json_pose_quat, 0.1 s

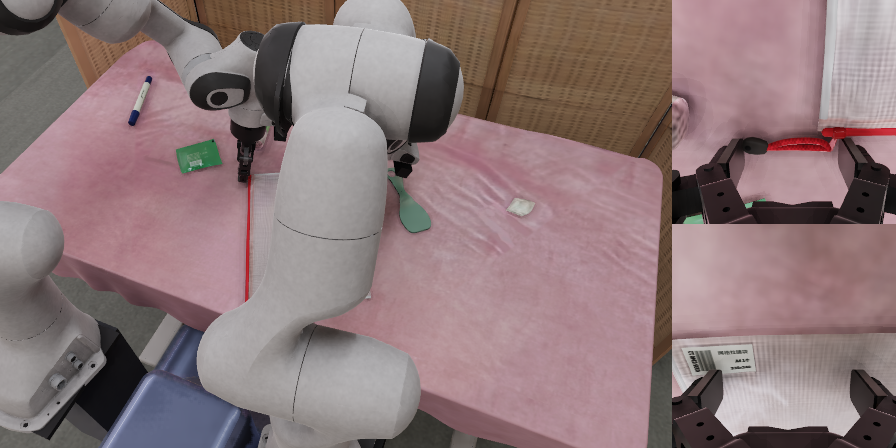R 520 -95 16, -18 38 -91, -91 -42 0, 85. L 509 142 17, -10 19 -98, -90 -43 1, 63. Camera -217 -372 943, 56 22 -80, 37 -93 0
{"right": {"position": [0.520, -0.095, 0.016], "rotation": [0.115, -0.824, 0.524, 0.185], "gripper": 0.085}, "left": {"position": [0.509, 0.142, 0.017], "rotation": [0.052, -0.841, 0.531, 0.093], "gripper": 0.063}}

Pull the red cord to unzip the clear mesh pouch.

{"right": {"position": [0.520, -0.095, 0.013]}, "left": {"position": [0.479, 0.127, 0.018], "rotation": [0.052, -0.840, 0.532, 0.092], "gripper": 0.051}}
